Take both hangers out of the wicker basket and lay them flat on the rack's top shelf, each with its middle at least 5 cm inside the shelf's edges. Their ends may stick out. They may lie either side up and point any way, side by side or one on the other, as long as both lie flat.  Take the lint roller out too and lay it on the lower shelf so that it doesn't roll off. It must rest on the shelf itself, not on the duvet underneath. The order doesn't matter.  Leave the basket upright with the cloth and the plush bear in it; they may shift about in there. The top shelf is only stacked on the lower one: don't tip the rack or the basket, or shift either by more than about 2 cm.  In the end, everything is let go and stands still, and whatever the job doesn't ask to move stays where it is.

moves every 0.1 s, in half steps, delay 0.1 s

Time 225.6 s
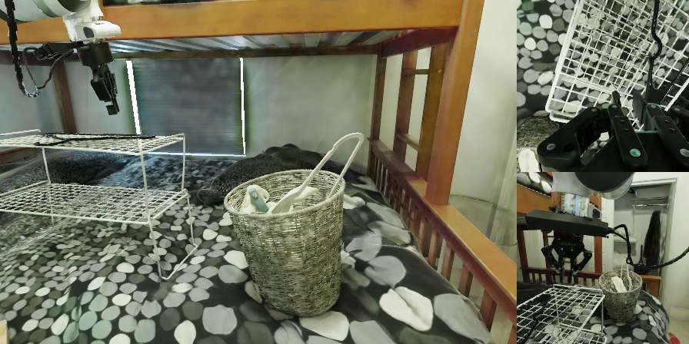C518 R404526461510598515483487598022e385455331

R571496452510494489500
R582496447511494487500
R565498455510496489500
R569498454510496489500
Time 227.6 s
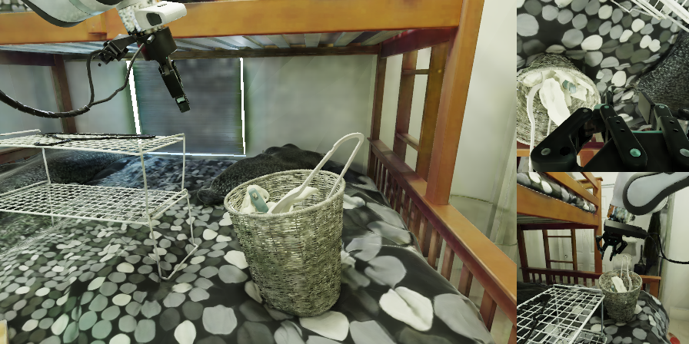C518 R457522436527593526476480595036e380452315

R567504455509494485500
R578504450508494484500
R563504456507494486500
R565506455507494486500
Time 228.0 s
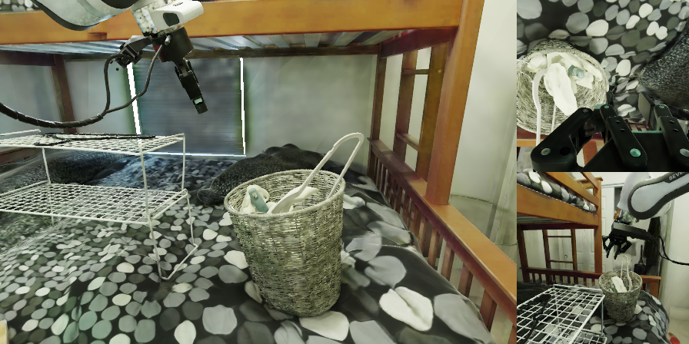C518 R468522431531591529475479594036e381452314

R567506455507494486500
R577506452508494484500
R560506459507494486500
R564510460507494486500
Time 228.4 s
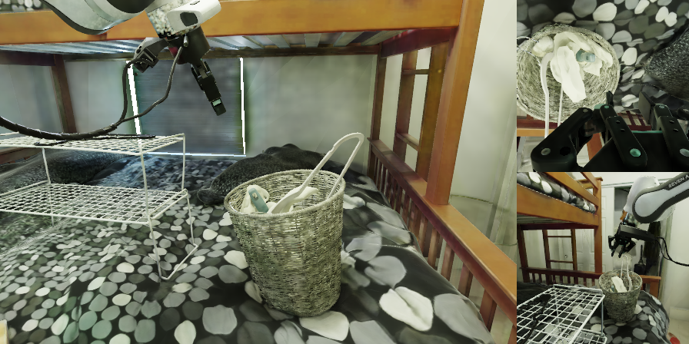C518 R479522425534589531473478594036e382452313

R567512461507494486500
R578512458507494486500
R564512466507494488500
R568514467507494488500
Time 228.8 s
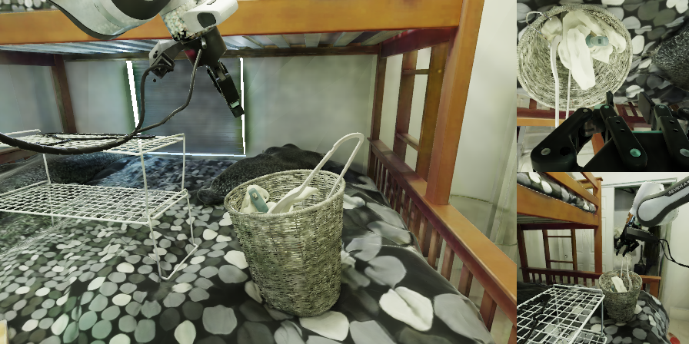C518 R489522419538587533472477593036e383452313

R572516466507494486500
R581516462507494486500
R564514468507496486500
R568514467507496486500
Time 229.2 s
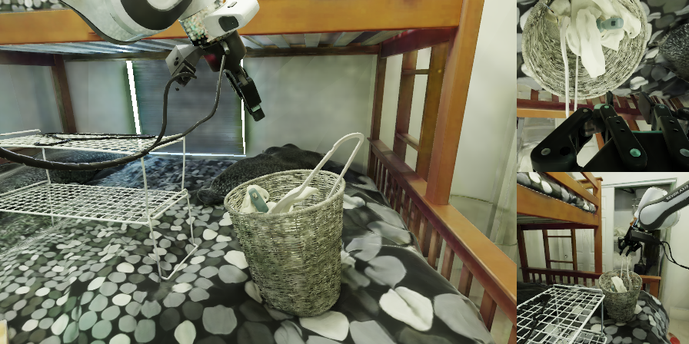C518 R499524414541584535470477592036e386452314

R572512466507494486500
R581514460507494486500
R566510467505496486500
R570510468505496486500
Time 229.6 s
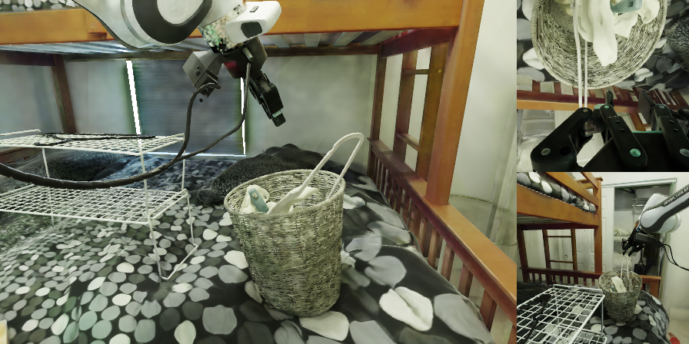C518 R509526409544582537468475592036e390453315

R575506469506496484500
R585504467506494484500
R575504471504496484500
R568504477503496487500
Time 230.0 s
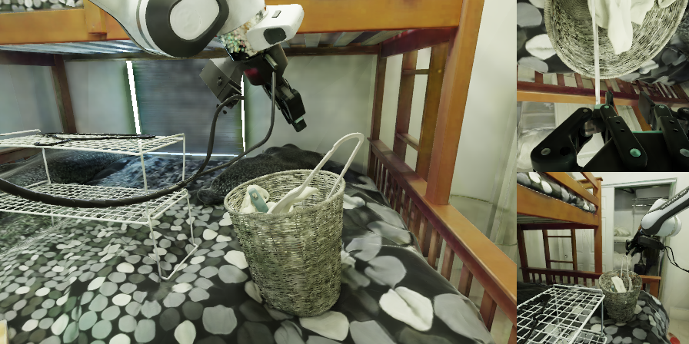C518 R519527404546579539466475591036e393453317

R560502483503496487500
R554500487503496487500
R548500486503496487500
R542500488503498487500
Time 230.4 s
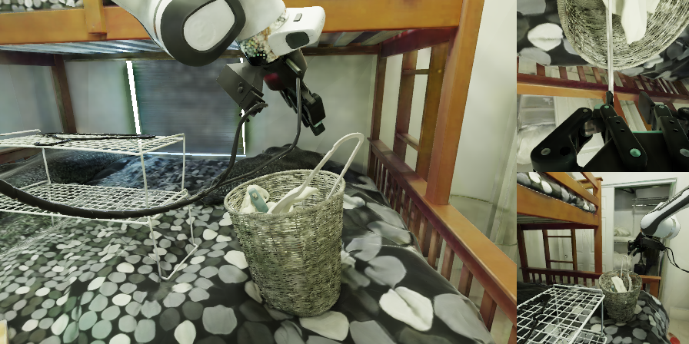C518 R526528401548578541465474590036e397454319

R536498487503498489500
R532498488501498489500
R530498488501498489500
R530496488501500489500
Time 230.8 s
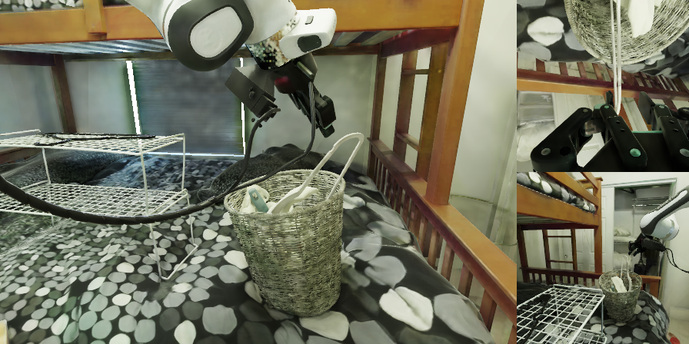C518 R530529399549576542464474589036e399454320

R530498488501500489500
R526498489501500489500
R520498491500500490500
R517496492500500490500
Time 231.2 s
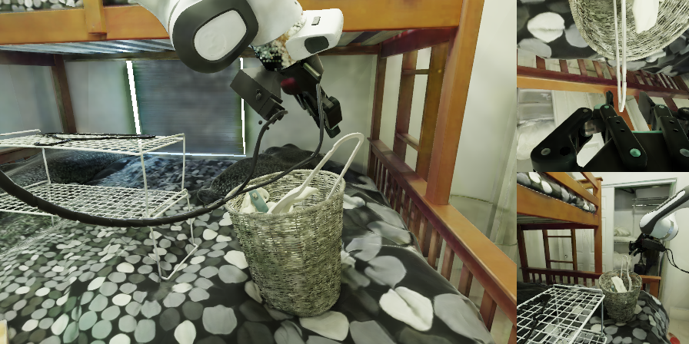C518 R533529399549576543463473589036e400455321

R513496493500500492500
R513496493500500492500
R513496493500500492500
R511498493501500494500
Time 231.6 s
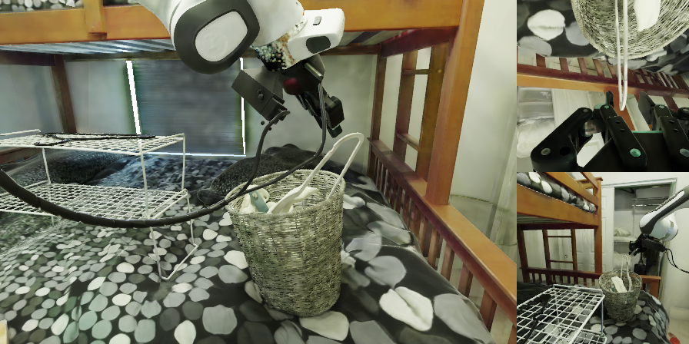C518 R534529398550575543463474589036e400455321

R505500495
R501502496
R497502497
R497502497
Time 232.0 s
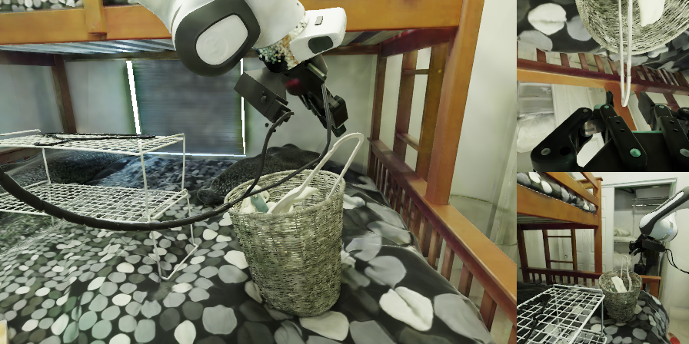C518 R535528398552574543462475589036e401455322

R495502497
R495502497
R495502497
R496500499
hold
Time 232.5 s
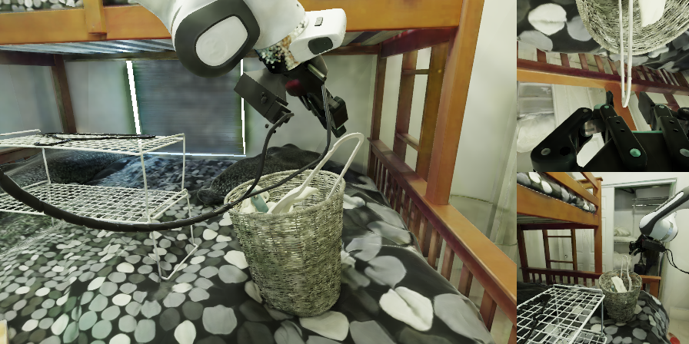C518 R535529398552574543462475589036e401455322

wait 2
R493524514
R488548528
R487554532500498498500
R497562538
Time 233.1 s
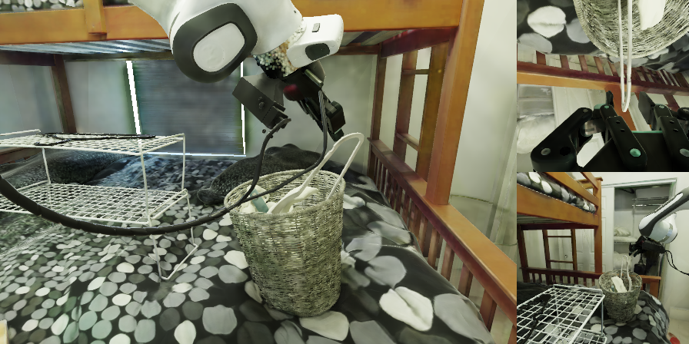C518 R534532399552574543462474589036e401455322

R507558537
R514550534
R515538529
R521528528
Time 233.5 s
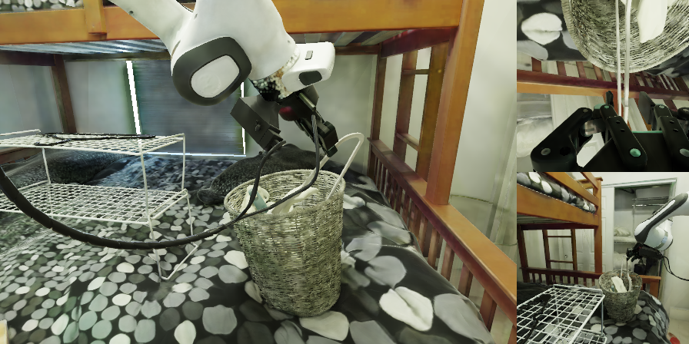C518 R533540402552574543462475589036e404456326

R523518527
R525514527
R527512526
R527514526
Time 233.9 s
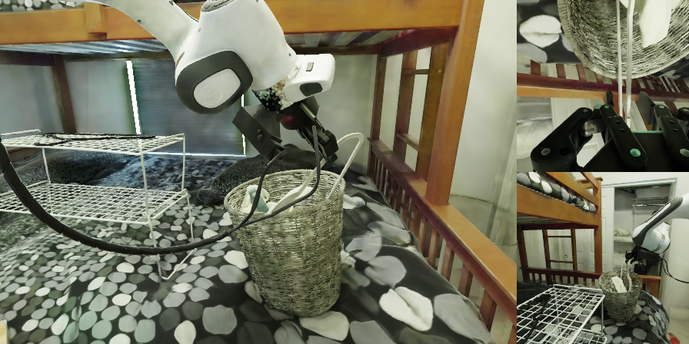C518 R533544404552574543462475589036e406457329

R529514526
R529514526
R526510522
R523506519
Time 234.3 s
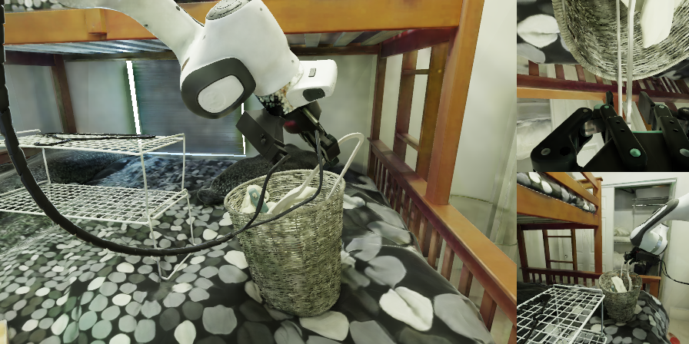C518 R535546406552574543462475589036e408459330

R520502516
R518500514
R515500513
R510500508
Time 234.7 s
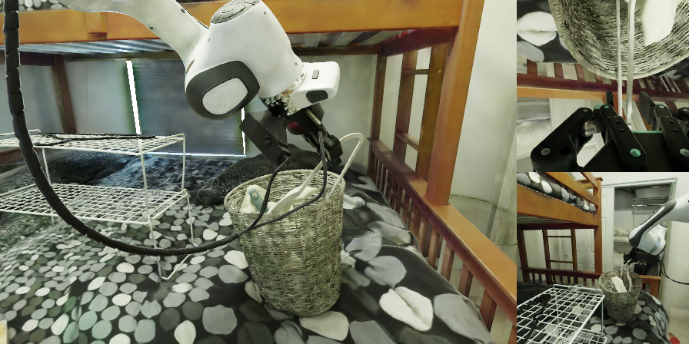C518 R537546407552573543462475589036e409459332

R505502505
hold
hold
R496498499
